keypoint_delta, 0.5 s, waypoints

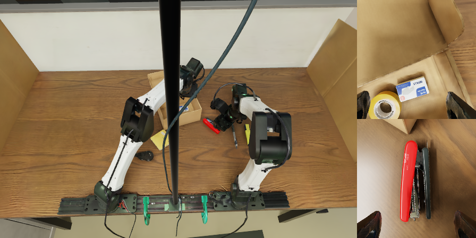R 199 837 541, -31 92 25, 65 1 76, 65. L 33 785 673, 2 88 47, 100 3 -10, 68. Camera 907, 1 83 55, 100 -1 0

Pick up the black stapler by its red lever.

R492559508501500498490500496 L499500500496499502505500500
